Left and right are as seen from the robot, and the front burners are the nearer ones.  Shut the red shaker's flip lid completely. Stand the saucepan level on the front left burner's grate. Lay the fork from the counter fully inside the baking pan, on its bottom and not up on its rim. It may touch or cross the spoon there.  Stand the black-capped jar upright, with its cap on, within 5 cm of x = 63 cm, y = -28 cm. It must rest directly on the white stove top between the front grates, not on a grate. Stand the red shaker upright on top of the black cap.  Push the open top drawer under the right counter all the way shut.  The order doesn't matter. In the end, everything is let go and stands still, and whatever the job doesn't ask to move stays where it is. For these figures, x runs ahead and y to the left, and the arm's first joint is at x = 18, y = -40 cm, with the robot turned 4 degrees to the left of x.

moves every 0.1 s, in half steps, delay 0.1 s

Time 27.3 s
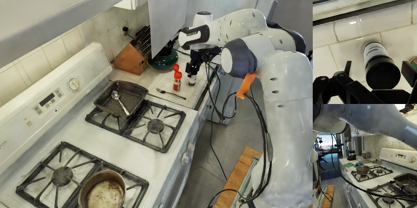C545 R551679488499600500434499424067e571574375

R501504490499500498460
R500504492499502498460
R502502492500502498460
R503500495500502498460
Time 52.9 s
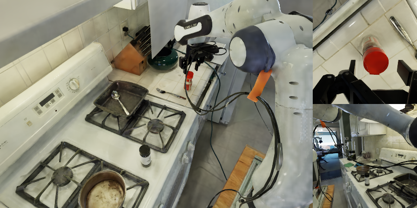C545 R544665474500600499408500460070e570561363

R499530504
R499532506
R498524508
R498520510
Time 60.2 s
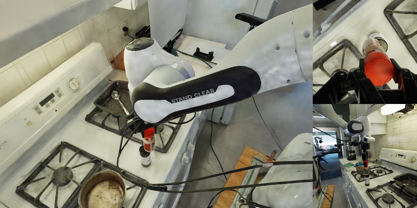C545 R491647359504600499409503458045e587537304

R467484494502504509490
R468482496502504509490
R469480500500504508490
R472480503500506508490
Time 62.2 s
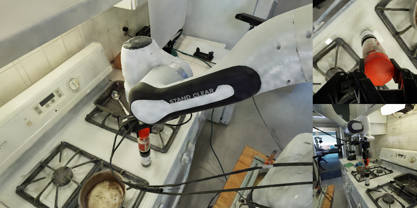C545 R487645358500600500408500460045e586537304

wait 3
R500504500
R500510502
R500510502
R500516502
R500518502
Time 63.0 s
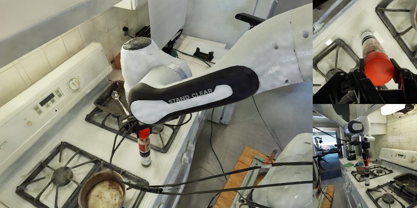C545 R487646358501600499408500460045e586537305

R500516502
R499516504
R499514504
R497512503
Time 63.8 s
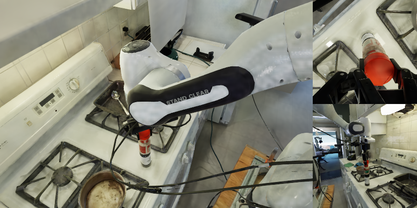C545 R487648358501600498408500460045e585537306

R499508504
R502508500
R504508499
R506506500
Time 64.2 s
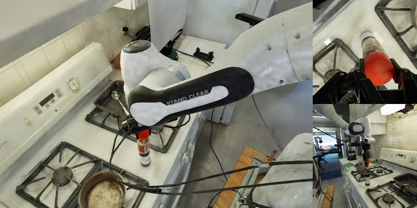C545 R487648358500600499408499460045e585537306

R507506498
R507506498
R507506498502500499538
R507506498502500499538
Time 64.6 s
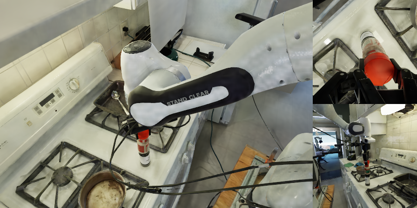C545 R487648358500600499408499460045e585537306

R507506498502500499538
R507502498500500498532
R502496500502500499523
R500492502502500499514
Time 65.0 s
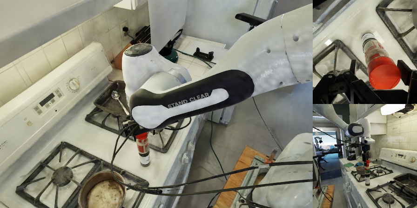C545 R487650358500600499408500460080e585537306

R500492502502500500505
R500492502
R500492502
R500494502
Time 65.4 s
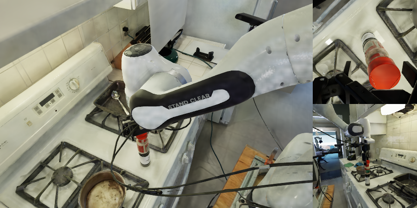C545 R487649358500600500408500460083e585537305

hold
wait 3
R500476498
R500450498
R504426507
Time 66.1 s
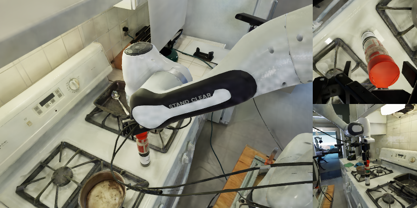C545 R487646358499600501408500460083e587537304

R509410515
R518430542
R527456565
R533484583497496497500
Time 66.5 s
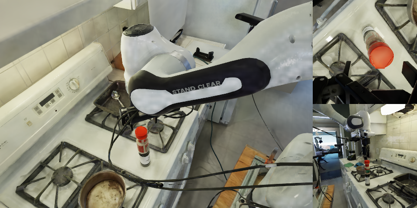C545 R488636363499600502408499462083e589537303

R535500591495494497500
R532512593495490497467
R526520591495486497467
R522530592495482497469
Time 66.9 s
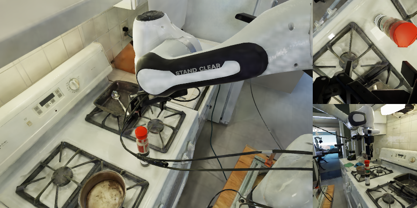C545 R495635376499600502408500461071e588537305

R518538591495480497479
R516546593496476499488
R513552594498474500500
R514554592498472500500
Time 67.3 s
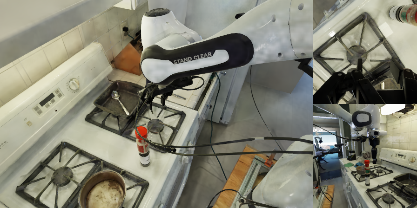C545 R500640388500600501412500453050e585537311

R514556592498472500500
R513556594498472500500
R513554594498472500500
R515554597498472500500
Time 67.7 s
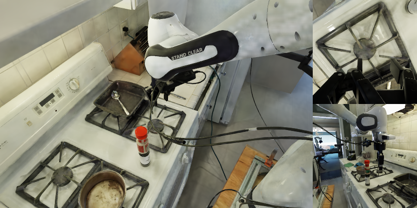C545 R504647402500600500418500442050e580538319

R516554599500472500500
R516552599500472500500
R518552600500472500500
R518552600498472500500
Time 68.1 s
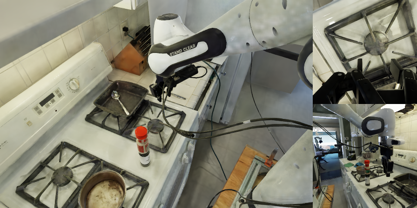C545 R508653413500600500424500435050e576539326

R518550601498472500500
R517550603500472500500
R515550603500472500500
R516550601500472502500
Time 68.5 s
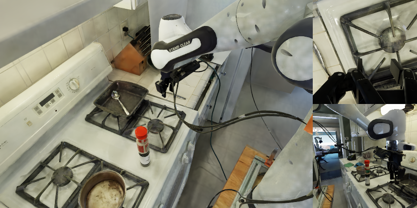C545 R512658426501600501433501426050e572542334

R516550601498472501500
R515550603498472501500
R515548603498472501500
R514548600498474501500
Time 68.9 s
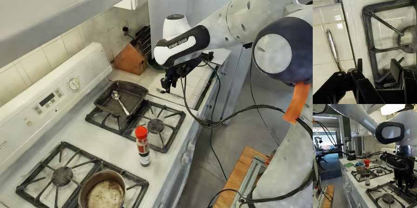C545 R517663441502600501443502418050e569547344

R509546593497476503500
R507544580497478503500
R503538569497480503500
R501532554498484501500
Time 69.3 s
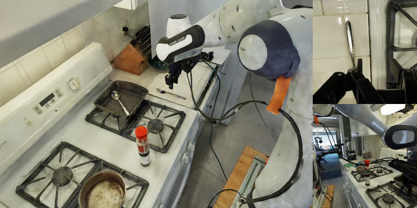C545 R520667450501600501450502413050e567552351

R499528543498486501500
R497524534498488501500
R498522531496488501500
R499522527496490501500
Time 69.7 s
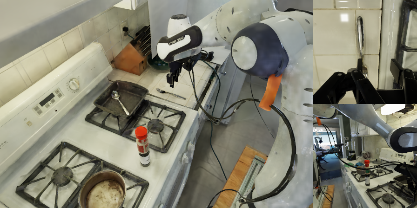C545 R521669456501600502454502411050e566555355

R500522525496490501500
R500522523495490503500
R500522523495490503500
R498520516495492503500
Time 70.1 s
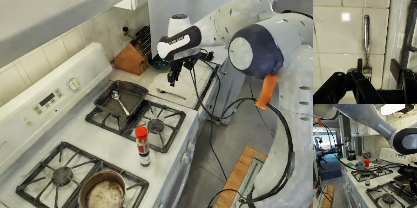C545 R522670459501600502456502410050e566556357

R495518511496494501500
R493516504496494501500
R491514502496494501500
R493514502496494501500
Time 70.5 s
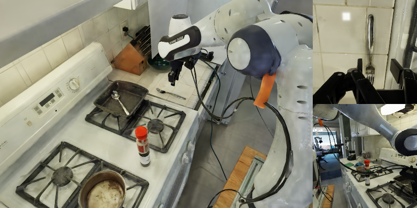C545 R522671460501600502457502410050e565557358

R494514500496496501500
R494512500
R496510501
R498504501
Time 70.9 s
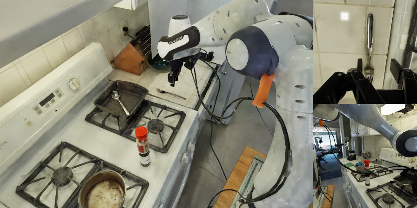C545 R522672460500600500458500409050e565558359

hold
hold
hold
hold
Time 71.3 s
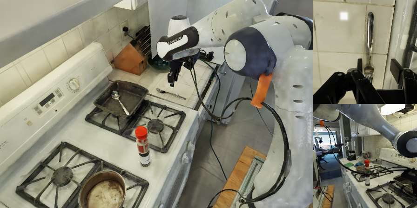C545 R521672460500600500459500409050e565559359

hold
hold
R504520499500498500490
R508542502498496500490
R507566504500496500492
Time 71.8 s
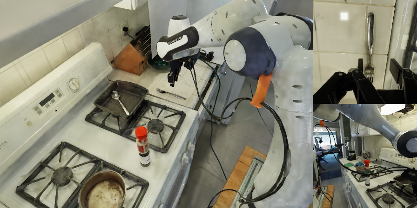C545 R522673460501600500459500409039e564559360

R504580507
R501580511
R499570510
R499550510
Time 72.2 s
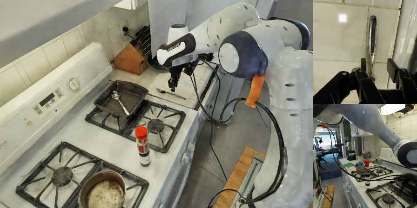C545 R522684460502600498460499408040e563563363

R499538510
R498530510
R498526508
R498526508
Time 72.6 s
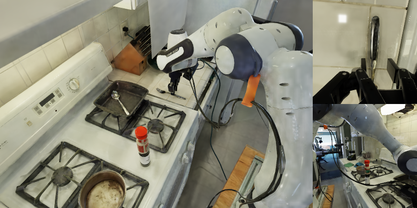C545 R523690460502600499460499408040e562565365

R498526508
R499522506
R499522506
R499520504
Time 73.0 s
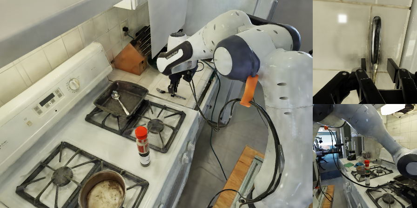C545 R523692460502600499460500408040e561567366

R499516504
R499512504
R499508504503500505460
R499506504503500505460
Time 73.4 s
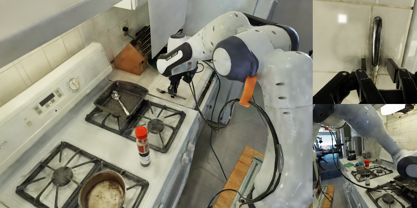C545 R523693461502600499460500408038e561567366

R500506502501500502462
R500504498501500502472
R497502497500500502481
R497500495500500502487
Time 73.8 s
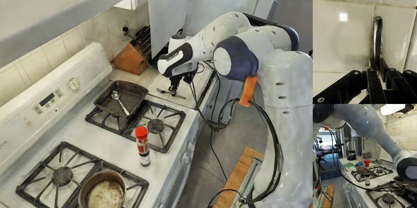C545 R523694461501600500460500408012e561567366

R499500496500500500487
R499500496500500500487
R499500496
R500500494
R500500494
R501500494
R501500494
R501500494
R501500494
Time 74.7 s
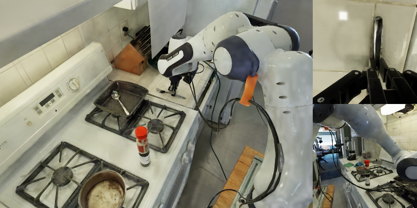C545 R522694461500600500460500408012e562567366

R501500494
R501500494
R503500497
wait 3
R502476499
R500452500
R493424496
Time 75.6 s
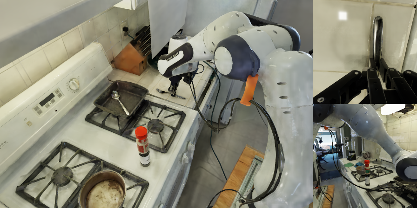C545 R522693460500600500460500408012e562565365

R485400494500504500490
R469392484500510498490
R457396475500516498490
R441416462500520498490
